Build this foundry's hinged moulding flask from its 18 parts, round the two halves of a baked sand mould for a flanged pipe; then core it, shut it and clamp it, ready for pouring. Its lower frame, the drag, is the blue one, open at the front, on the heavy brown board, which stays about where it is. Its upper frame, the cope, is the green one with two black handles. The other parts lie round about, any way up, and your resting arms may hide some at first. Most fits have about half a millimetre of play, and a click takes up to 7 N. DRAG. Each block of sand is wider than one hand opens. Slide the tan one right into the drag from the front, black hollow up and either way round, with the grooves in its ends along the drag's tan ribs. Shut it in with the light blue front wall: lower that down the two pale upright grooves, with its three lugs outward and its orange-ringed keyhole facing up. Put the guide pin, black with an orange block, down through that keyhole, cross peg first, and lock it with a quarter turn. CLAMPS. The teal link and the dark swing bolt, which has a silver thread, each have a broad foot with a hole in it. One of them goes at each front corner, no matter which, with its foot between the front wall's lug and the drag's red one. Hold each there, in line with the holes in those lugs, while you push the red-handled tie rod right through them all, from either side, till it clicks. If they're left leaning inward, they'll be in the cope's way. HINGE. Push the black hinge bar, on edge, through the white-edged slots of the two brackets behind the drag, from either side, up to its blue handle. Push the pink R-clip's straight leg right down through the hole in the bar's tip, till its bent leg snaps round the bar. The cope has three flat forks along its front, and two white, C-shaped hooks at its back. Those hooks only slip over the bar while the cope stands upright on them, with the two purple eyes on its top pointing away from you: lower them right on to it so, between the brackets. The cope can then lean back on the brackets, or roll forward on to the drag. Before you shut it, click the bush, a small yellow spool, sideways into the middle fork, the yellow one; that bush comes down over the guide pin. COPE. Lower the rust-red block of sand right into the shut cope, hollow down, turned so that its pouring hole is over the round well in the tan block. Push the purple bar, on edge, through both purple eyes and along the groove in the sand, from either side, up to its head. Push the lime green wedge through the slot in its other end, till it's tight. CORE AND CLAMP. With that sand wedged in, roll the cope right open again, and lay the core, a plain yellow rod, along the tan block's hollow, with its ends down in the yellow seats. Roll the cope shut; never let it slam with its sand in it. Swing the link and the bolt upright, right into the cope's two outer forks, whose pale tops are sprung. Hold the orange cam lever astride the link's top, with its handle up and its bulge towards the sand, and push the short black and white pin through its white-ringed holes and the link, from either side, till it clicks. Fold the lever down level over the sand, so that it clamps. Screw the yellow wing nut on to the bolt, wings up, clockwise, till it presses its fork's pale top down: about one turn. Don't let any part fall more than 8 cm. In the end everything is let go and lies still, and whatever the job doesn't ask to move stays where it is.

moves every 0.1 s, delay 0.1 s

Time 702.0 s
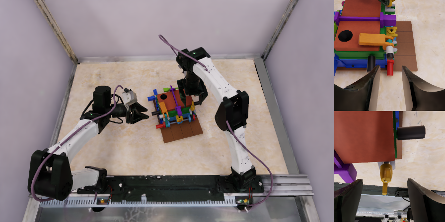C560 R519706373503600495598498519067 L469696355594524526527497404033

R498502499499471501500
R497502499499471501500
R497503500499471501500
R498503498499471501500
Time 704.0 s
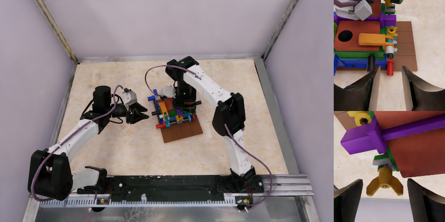C560 R519709369506600494506505600067 L469696355594524526527497404033

R497493500503492504500
R497493499503496504500
R497492499503498504500
R497492499503498504500
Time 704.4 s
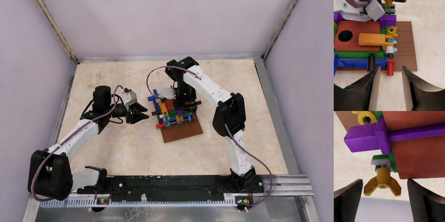C560 R519709370505600495497505600067 L469696355594524526527497404033

R498492499503499503500
R498495499502499502500
R498499499
R498503500
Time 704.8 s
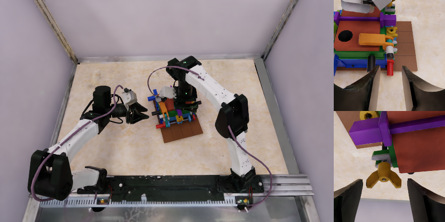C560 R518706369503600499496502600067 L469696355594524526527497404033

R499504500
R500504500
R500503500
R500503499
R500503499
R500503499
R500503499
R500503499
R500500500
R500498500499502500500
R500497500
R500497501
R500498502500502500460
R500498502500502500460
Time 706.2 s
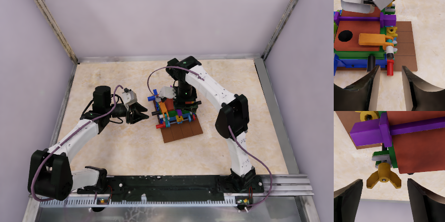C560 R518706370502600499495501600056 L469696355594524526527497404033

R500498501500502500460
R499498504501501500460
R499498503501501500460
R500499503501501500460
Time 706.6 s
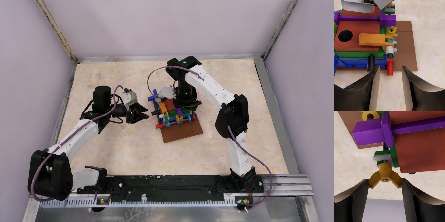C560 R518706369503600497496503600049 L469696355594524526527497404033

R501499503501509500490
R501499503501517499490
R501499503501523499490
R501500503501527499490
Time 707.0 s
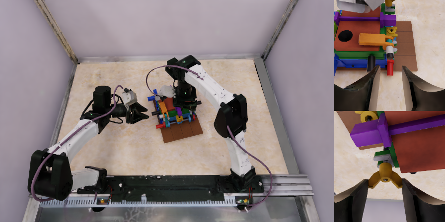C560 R518706369503600497503503600049 L469696355594524526527497404033

R502500503501529499490
R502500503501530499490
R502500504501530499490
R502500503501530499490
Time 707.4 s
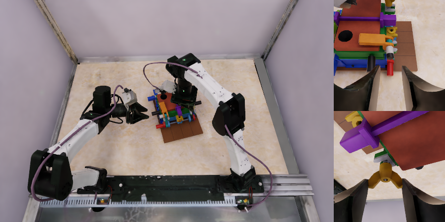C560 R518706370504600496528502596049 L469696355594524526527497404033

R502500503501530499490
R502500503501530499490
R502501503501530499490
R502501503501531499490
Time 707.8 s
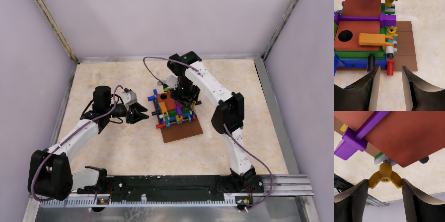C560 R518706370504600496552501585049 L469696355594524526527497404033

R502501503501531499490
R502501503501531498490
R503501503501531498490
R503501503501530498490
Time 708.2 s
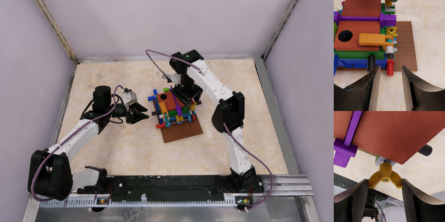C560 R518706371504600495573500568049 L469696355594524526527497404033

R503501503501530498490
R503501503501530498490
R502502503501531498490
R502502503501531499490
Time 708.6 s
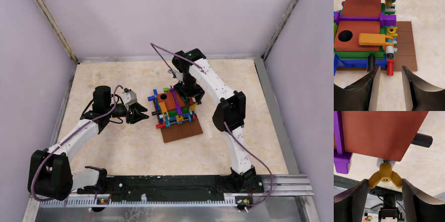C560 R518706372504600494589499546049 L469696355594524526527497404033

R502502502501531499490
R503502502501531499490
R503502502501531498490
R503502502501531499490
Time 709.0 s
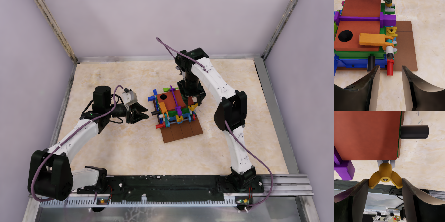C560 R519706372504600493598497520049 L469696355594524526527497404033

R502502502502531499490
R502502501502531499490
R502502501502531499490
R502502502502531499490
